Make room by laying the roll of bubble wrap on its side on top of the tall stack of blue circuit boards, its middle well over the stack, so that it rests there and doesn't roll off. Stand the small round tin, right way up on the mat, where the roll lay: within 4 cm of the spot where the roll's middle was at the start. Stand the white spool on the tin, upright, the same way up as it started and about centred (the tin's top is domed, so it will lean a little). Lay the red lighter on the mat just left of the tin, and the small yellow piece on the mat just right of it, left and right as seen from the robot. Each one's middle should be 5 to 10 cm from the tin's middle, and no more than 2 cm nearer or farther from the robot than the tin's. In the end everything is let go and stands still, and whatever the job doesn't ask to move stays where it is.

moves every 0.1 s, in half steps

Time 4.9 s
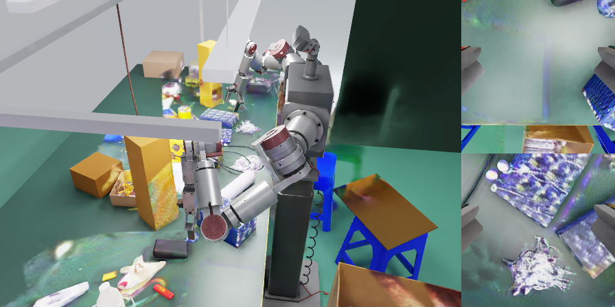C534 R498739711470595502449482584083e543696753 L467740480501600499515501599082e487692439

L499502508502504500500e498500502
L501504532504514499500e492498511
L502508566508526497500e480498527
L504510600514538496500e471496540
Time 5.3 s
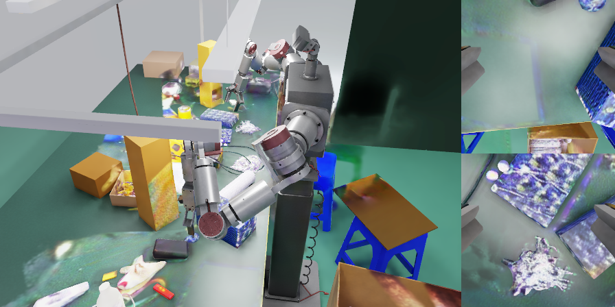C534 R498739710470595502449482584083e543696753 L468742487502600502524498597082e485693441

L512512628516550496500e465494554
L523512646518560495500e459488567
L533510661520566495500e457482577
L547510669520570497500e456476587
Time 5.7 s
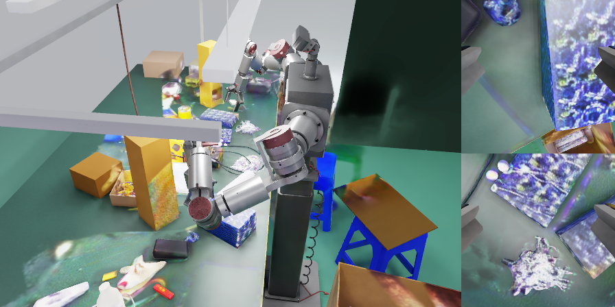C534 R498739711470595502449482584083e543696753 L473745516510599512562485577082e477691454

L559510669520574499500e459468597
L570510664518576501500e464460602
L577514653517576504500e469452608
L577518638515574506500e477446608
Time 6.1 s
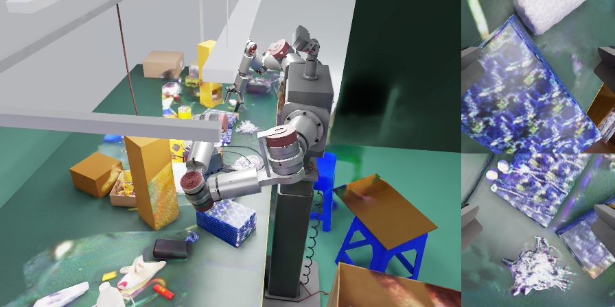C534 R498739711470595502449482584083e543696753 L490750553519597517595477522082e470682478

L574524621513570508500e487444607
L565530604512566512500e496442602
L555534587510562515500e504440596
L541538571508558515500e511440589
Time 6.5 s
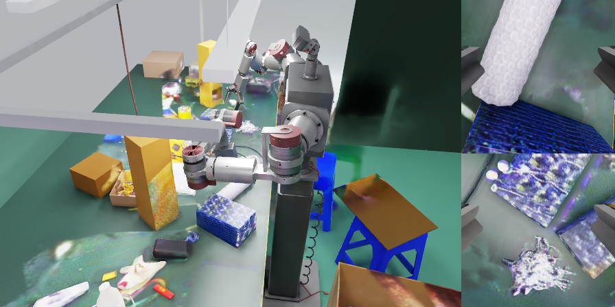C534 R498739711470595502449482584083e543696753 L502756572520597516596484478082e469672496

L527538559506550515500e518446580
L513536549504542516500e520452570
L503532538504536516500e521458560
L496526529504530514500e518466544
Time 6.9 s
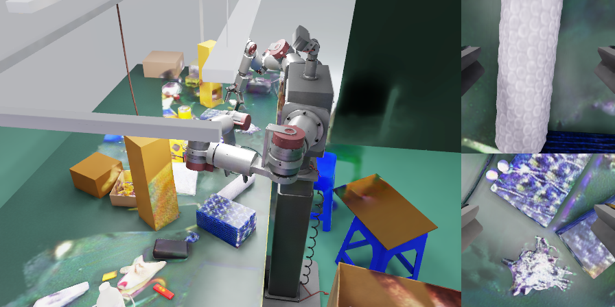C534 R498739711470595502449482584083e543696753 L506765582513598514583496445082e473662512

L493518519503522510500e515474532
L494508511501510506500e509484519
L497500505e503494508
hold
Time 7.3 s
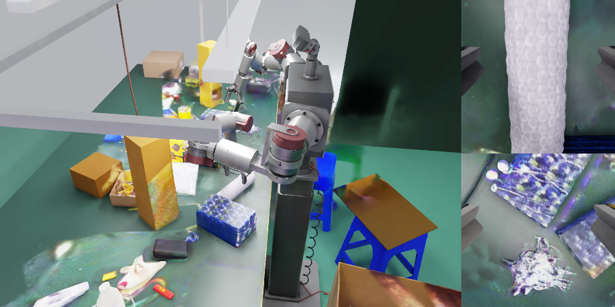C534 R498739711470595502449482584083e543696753 L506767584511599513579500439082e475659516

hold
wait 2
L498508500
L498520500
L498524500
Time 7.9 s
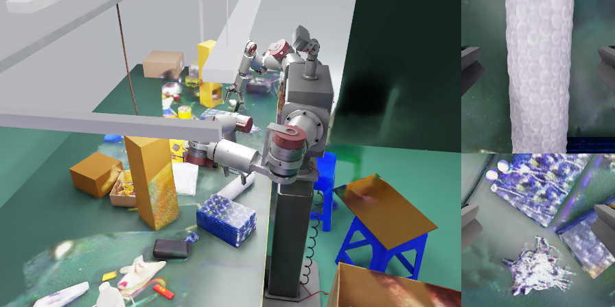C534 R498739711470595502449482584083e543696753 L505769585510599513579500439082e475660516

L500526500
L502526500
L502526500
L500524500
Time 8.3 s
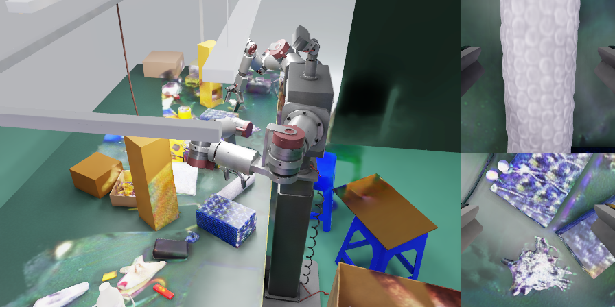C534 R498739711470595502449482584083e543696753 L505775585510599513579500439082e476663517

L500524500
L500524500
L502524500
L502522500
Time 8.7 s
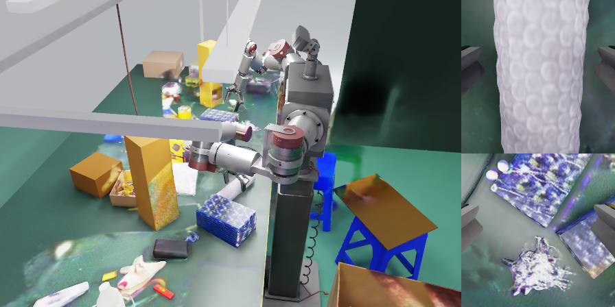C534 R498739711470595502449482584083e543696753 L505779585510599514579500439082e476666517

L502518500
L500508500500498500460
L500502500500500500460
L500500500500500500470
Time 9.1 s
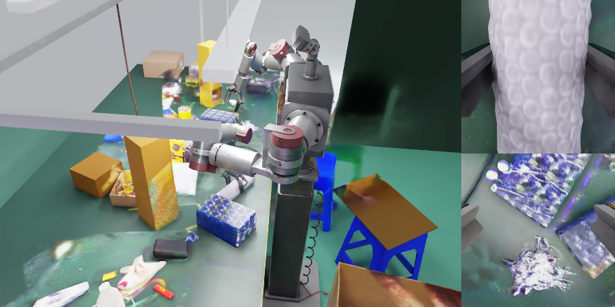C534 R498739711470595502449482584083e543696753 L505781585510599514580500440059e476667518

L500500500500500500484
L500500500500500500484
L502500500500500500484
L500488500
L500476500
L500470500
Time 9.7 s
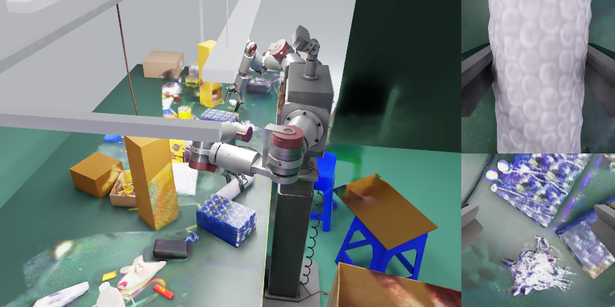C534 R498739711470595502449482584083e543696753 L505778585510599513579500439059e476666518

L498470500
L498470500
L498470500
L498476500
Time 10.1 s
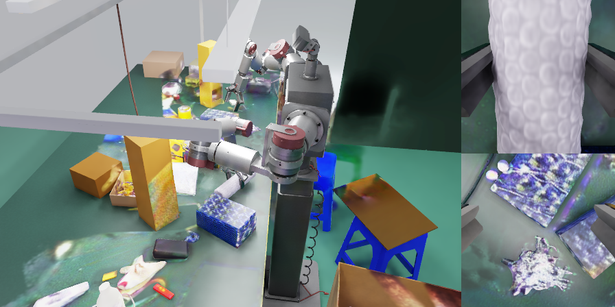C534 R498739711470595502449482584083e543696753 L505773585510599513579500439059e475663517

L498476500
L498472502
L498470502
L498470500
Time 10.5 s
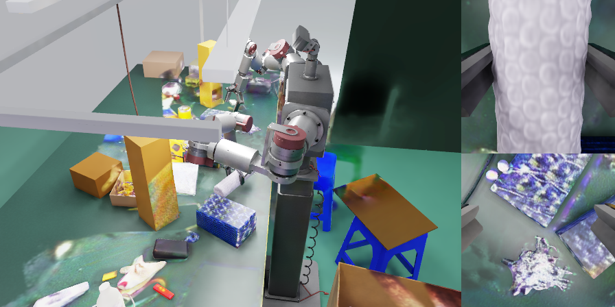C534 R498739711470595502449482584083e543696753 L505767585510599513580500440059e475659516

L498470500
L500470500
L500476500
L498476500
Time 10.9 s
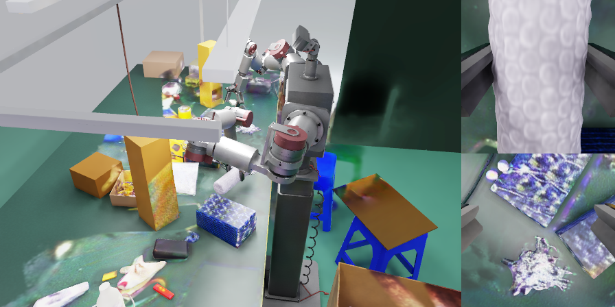C534 R498739711470595502449482584083e543696753 L505762585510599513580500440059e475656516

L498472500
L498470502
L500470502
L500470500
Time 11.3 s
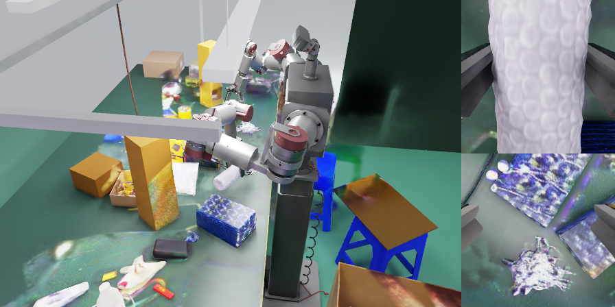C534 R498739711470595502449482584083e543696753 L505756585510599513580500440059e475652515

L498470500
L498476500
L500488500
hold
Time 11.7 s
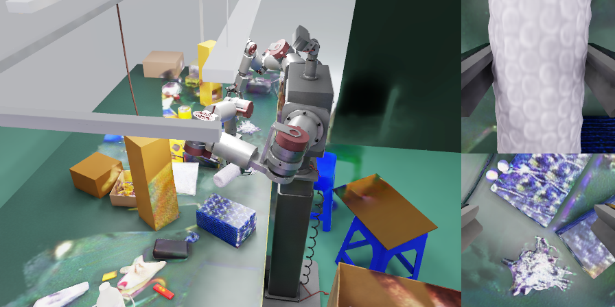C534 R498739711470595502449482584083e543696753 L505752585510599513580500440059e475650515

hold
hold
L501496494500502498490e495504491
L508488473499510494490e484516474
L514478443499520492490e474532449
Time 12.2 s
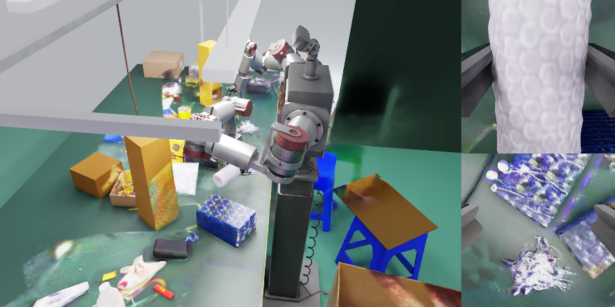C534 R498739711470595502449482584083e543696753 L506750581513598512576498435059e473652510

L510468418499526490490e467546426
L500464399501532490490e466558406
L485464383503534492490e472564391
L470468373504532497490e483568381
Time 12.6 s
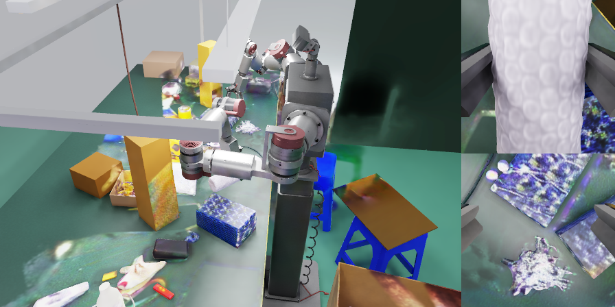C534 R498739711470595502449482584083e543696753 L505742559521597509556495418059e467663492

L459474369504528501490e493566382
L453482371503524506490e504558388
L455490381501518508490e512548403
L462496406499514508490e513536425
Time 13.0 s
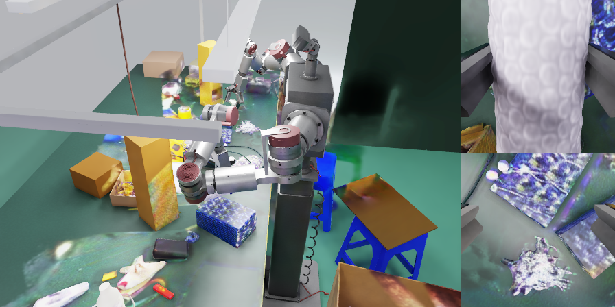C534 R498739711470595502449482584083e543696753 L496738534518598507541499409059e468674472

L477498441499506506490e510520456
L493500477e505508481
L499500494
L500500500
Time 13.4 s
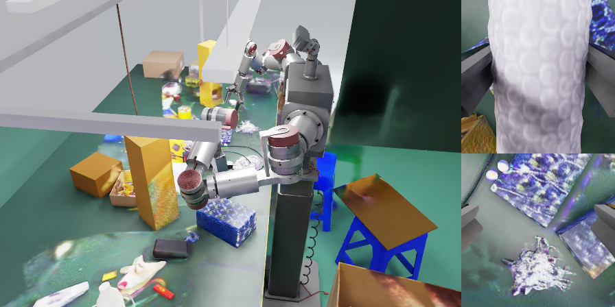C534 R498739711470595502449482584083e543696753 L494738529516599507539500408059e469676467

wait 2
L500512500
L500522498
L500526498
L500528500
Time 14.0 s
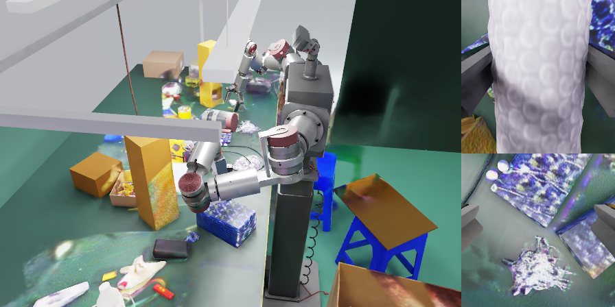C534 R498739711470595502449482584083e543696753 L494741529516599507539500408059e469678466

L502528500
L502526500
L502526500
L502528498
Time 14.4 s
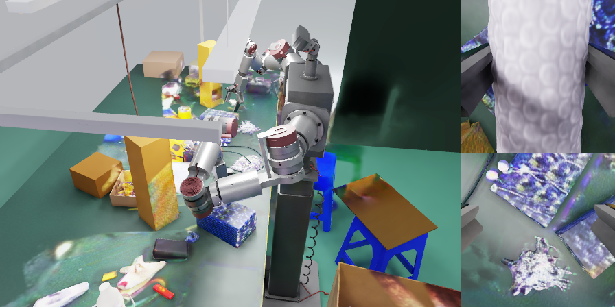C534 R498739711470595502449482584083e543696753 L494747529516599507539500408059e471681465

L502526498e510530499
L502526500e510530501
L502522500
L502516500
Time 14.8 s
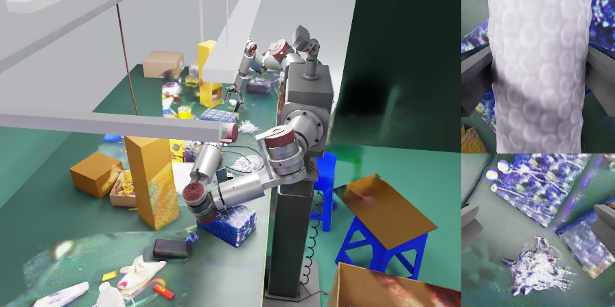C534 R498739711470595502449482584083e543696753 L494752529516599507539500408059e472686465

L502508500500500500524
L500502500500500500524
L500500500500500500519
hold
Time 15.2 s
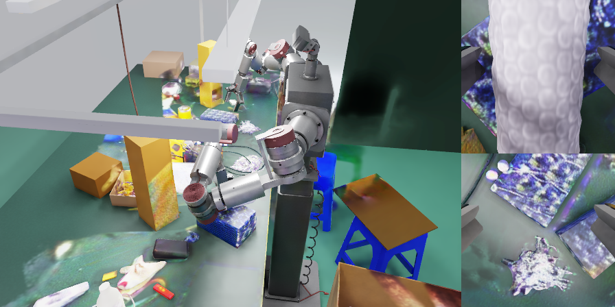C534 R498739711470595502449482584083e543696753 L494752529516599507539500408082e473686465

hold
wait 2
L500488500
L500476500
L498472500
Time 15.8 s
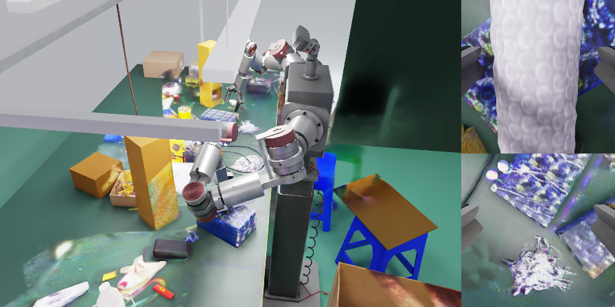C534 R498739711470595502449482584083e543696753 L494750529516599507539500408082e472685465

L498470500
L500480502
L500480502e497500510
L500476500e496498513
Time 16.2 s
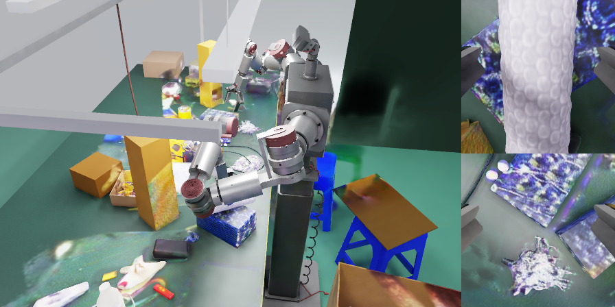C534 R498739711470595502449482584083e543696753 L494745529516599507539500408082e471683466

L500472502
L498470502
L498480502
L500484500500502500469
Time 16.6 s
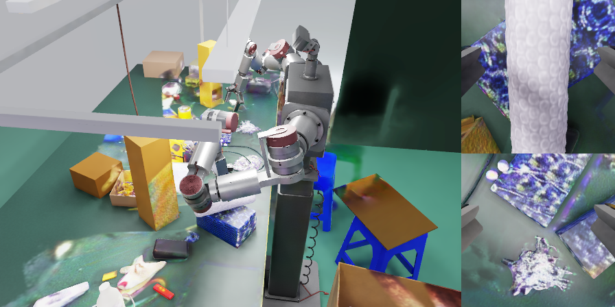C534 R498739711470595502449482584083e543696753 L494740529516599506539500408078e470681468

L500484500500500500469
L498488500500500500477
L498496500500500500495
hold
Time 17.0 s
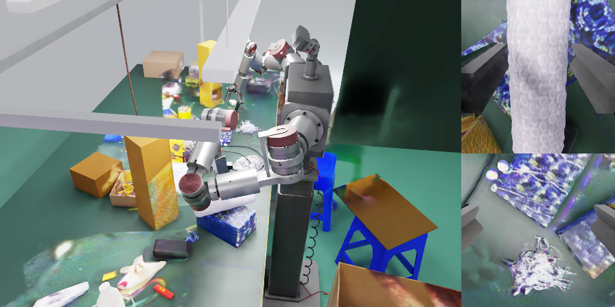C534 R498739711470595502449482584083e543696753 L494739529516598506539500408051e469680468

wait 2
L485494506502490502500e502502498
L442480516507464503500e503506490
L390464520510430503500e505512481
L349454504512402498500e510518472
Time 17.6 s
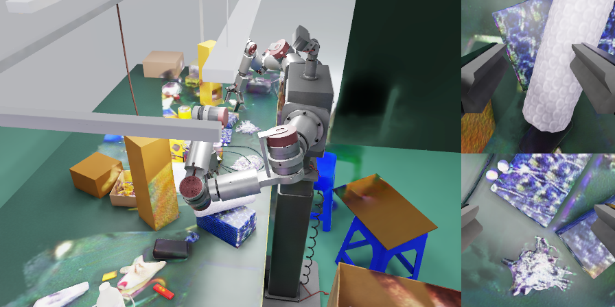C534 R498739711470595502449482584083e543696753 L477733532510598517570505429051e470681466

L330454472513384492500e512522468
L337464437512378484500e515524465
L364480409509382477500e516524467
L399496399506396473500e514522474
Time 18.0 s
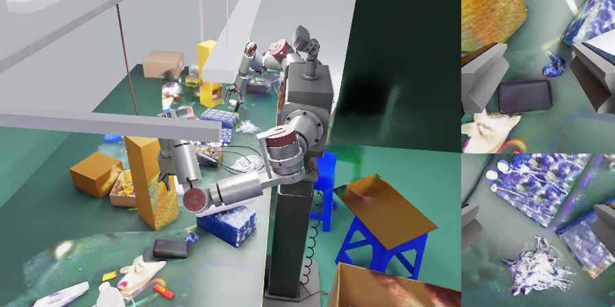C534 R498739711470595502449482584083e543696753 L446726519502596529600496508051e473686460

L437506412504420475500e511518480
L470508444502452484500e508512487
L489504477501482494500e503504493
L497502494
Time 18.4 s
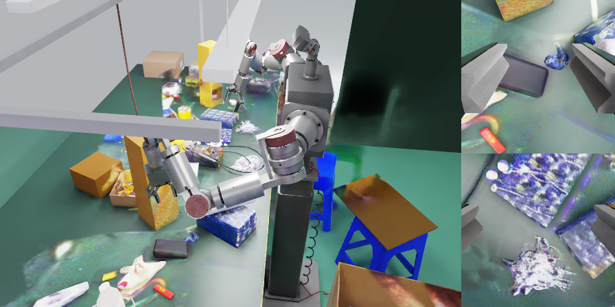C534 R498739711470595502449482584083e543696753 L440727509502595531592486537051e474688457

hold
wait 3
L494504501500496498500e500500502
L480512503500484498500e501504506
L458524504500466498500e503512508
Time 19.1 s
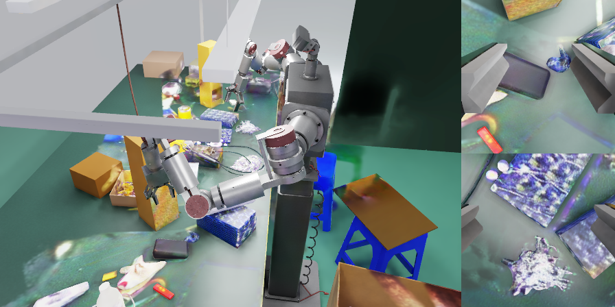C534 R498739711470595502449482584083e543696753 L438728509501595531590485542051e474688457

L438540503499452496500e506518511
L422554495499440496500e506524513
L411564483498430498500e510528515
L404576467496424501500e510532517
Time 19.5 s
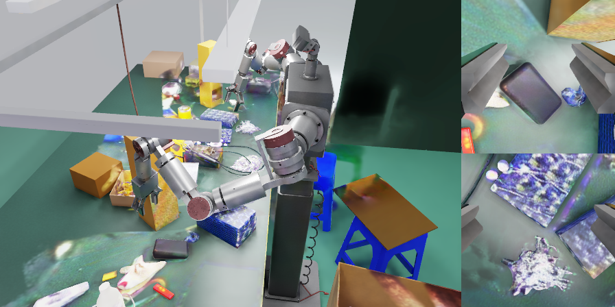C534 R498739711470595502449482584083e543696753 L419740506487595527556484581051e476693460

L402586449492420503500e513534518
L405592433491420505500e515536520
L412590422489426510500e515536520
L423586414488430512500e517534520
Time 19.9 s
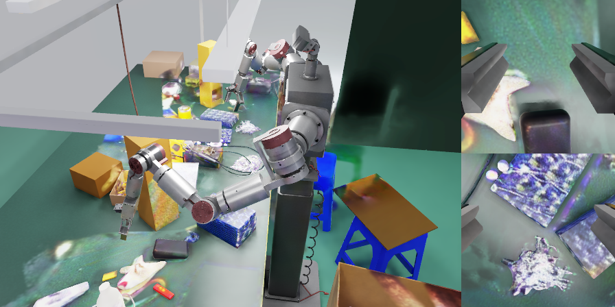C534 R498739711470595502449482584083e543696753 L399758492471595509502492600051e479701464

L434580408486436514500e519534519
L447570411484446516500e519532518
L458558419486456518500e520530513
L470546432488466516500e518526512
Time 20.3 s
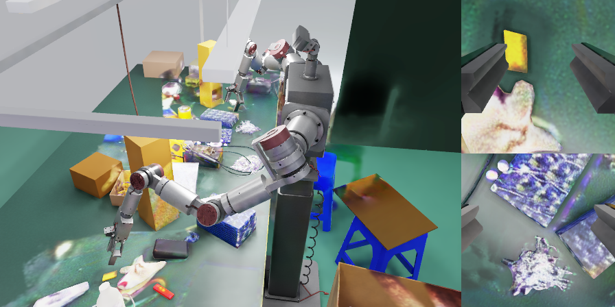C534 R498739711470595502449482584083e543696753 L388770475460591488467498594051e482706467

L480538444490474514500e516520510
L484526462492482511500e511516508
L493516479495492507500e507510505
L497506494e503502504
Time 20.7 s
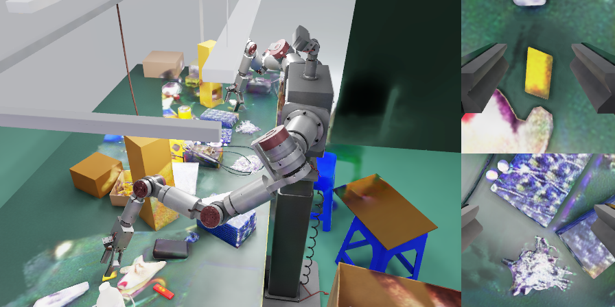C534 R498739711470595502449482584083e543696753 L385775466456587477454500589051e485710468

hold
hold
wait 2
L500510500500506500500
L502522502500512500500
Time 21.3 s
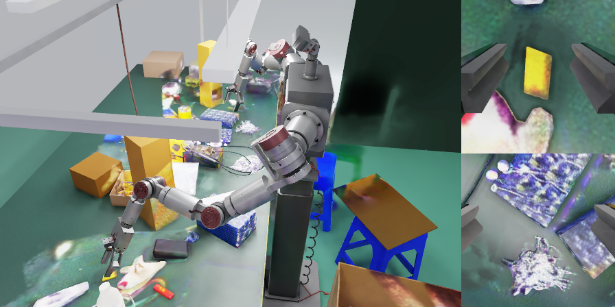C534 R498739711470595502449482584083e543696753 L385777467455586478457500590051e486710468

L504528501500512498500
L506528499500512498500
L502516500500508500500
L504516497
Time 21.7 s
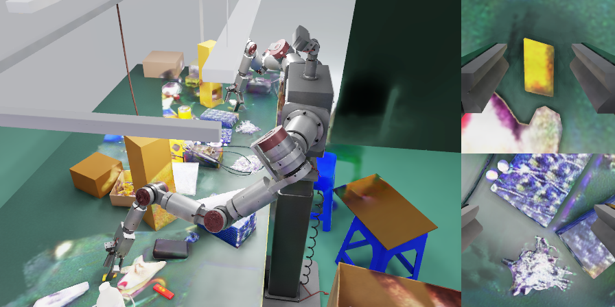C534 R498739711470595502449482584083e543696753 L385781467454587481463500593051e488712466

L500518500
L500512500
L502506500
L502506500
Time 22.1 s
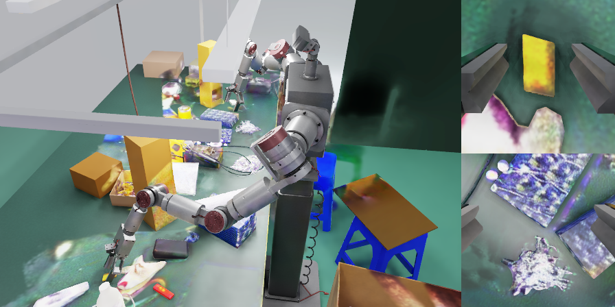C534 R498739711470595502449482584083e543696753 L386783467454587482463500593051e488712466

L500504498500500500460
L500500500500500500460
L500500500500500500467
L500500500500500500482
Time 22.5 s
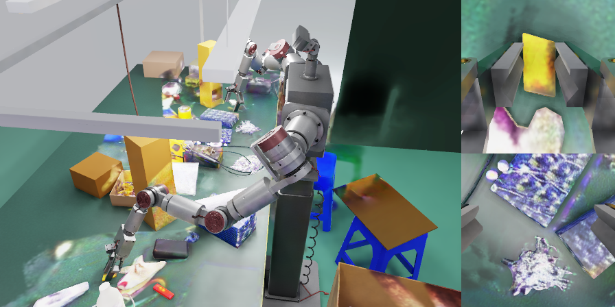C534 R498739711470595502449482584083e543696753 L385784467454587482463500593025e488713466

L500500500500500500482
L500500500500500500482
L500488500
L500476500
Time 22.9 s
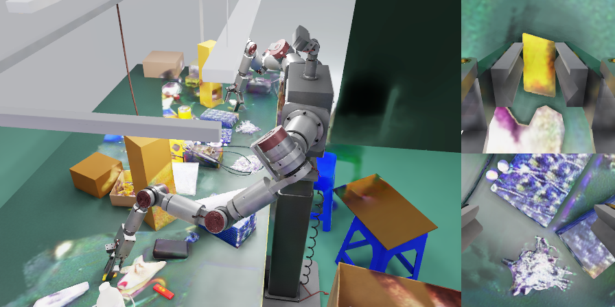C534 R498739711470595502449482584083e543696753 L386783467454587482463500593025e488713466

L500470500
L498470500
L498470500
L498472498
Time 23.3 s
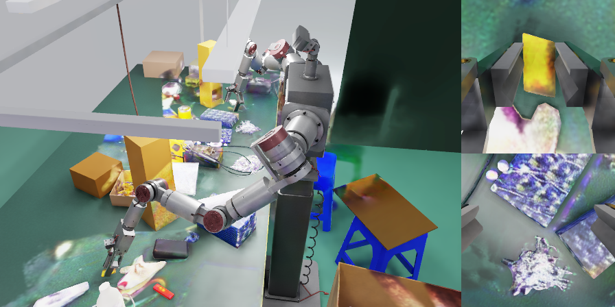C534 R498739711470595502449482584083e543696753 L386777467454587481463501593025e487711465

L500484498
L500496500
hold
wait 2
L499494504e500500498
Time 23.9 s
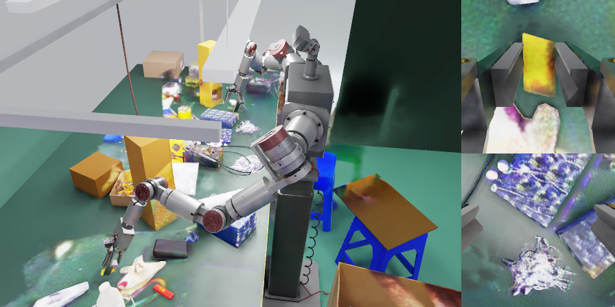C534 R498739711470595502449482584083e543696753 L386775467454587481463500593025e487711465

L498482514505504503490e500498488
L499466533511508505490e504496475
L502452544517512506490e503490465
L511438561519518505490e506488457
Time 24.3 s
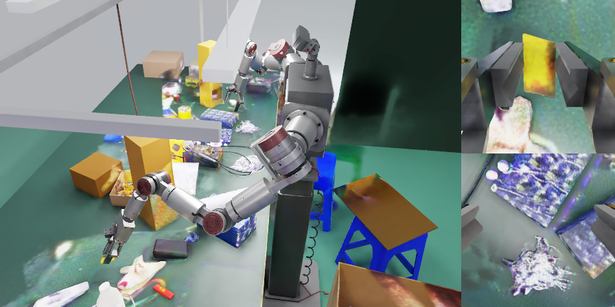C534 R498739711470595502449482584083e543696753 L385767476450586494470490595025e487709460

L527432573519524503490e507484450
L546430584517530504490e510480444
L569432589514536502490e514478441
L593442588512540496490e514474441
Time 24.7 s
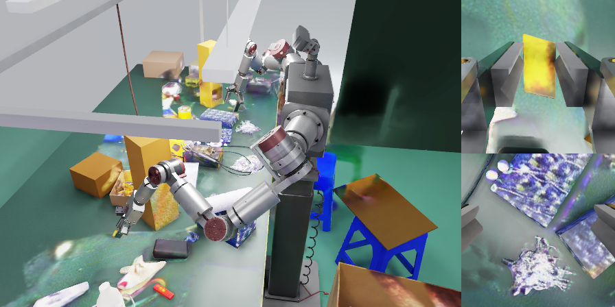C534 R498739711470595502449482584083e543696753 L394754492449585514490478597025e489706450

L615452584507542493490e512472446
L630464574503542492490e515472447
L638478559501542490490e517474451
L633490541499538490490e516476457
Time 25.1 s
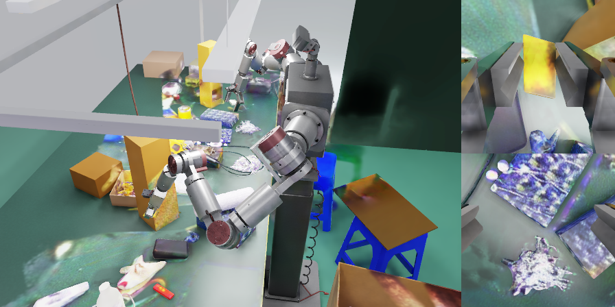C534 R498739711470595502449482584083e543696753 L424745510463587533522474594026e492700439

L619496527497532490490e515480465
L593502513495524493490e511484476
L555502504497514494490e506490485
L522502501498506498490e503494493
